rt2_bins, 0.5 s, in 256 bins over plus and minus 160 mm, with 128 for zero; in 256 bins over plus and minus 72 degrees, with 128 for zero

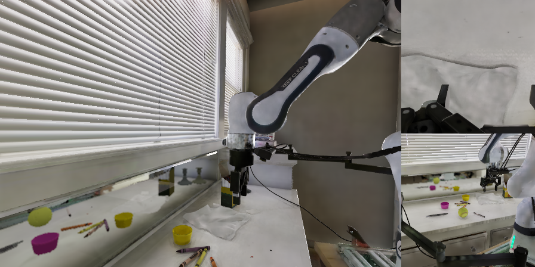R 416 -128 105, 0 0 -100, 25 97 0, 88. Camera 425 517 330, 19 -98 -2, -98 -19 1

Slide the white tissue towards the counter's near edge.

0 132 118 75 128 128 124 2
